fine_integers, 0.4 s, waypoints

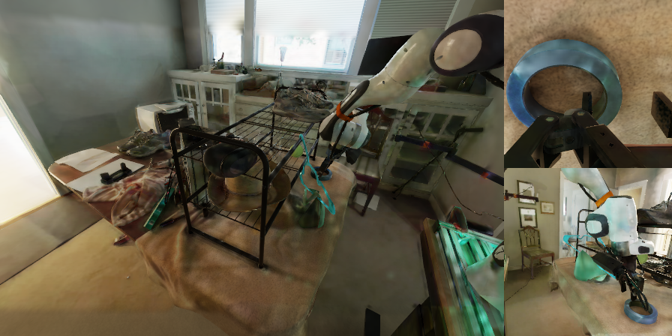R 529 -373 55, 25 -3 -97, 12 99 0, 55. Camera 403 548 591, 43 -74 -52, -85 -52 2
52914,-37299,5480,1721,28851,-220,5500

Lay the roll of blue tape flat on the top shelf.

54448,-37688,2407,1700,28807,-258,5452
